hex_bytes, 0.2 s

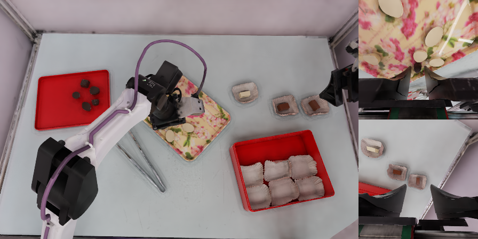R 460 632 316, -27 77 58, 91 0 42, 70. L -53 724 246, 27 96 5, 17 0 -98, 36. Camera 750, 0 94 33, 100 0 0

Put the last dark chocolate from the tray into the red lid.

8008008008008008002AC7FE80180780080080095A
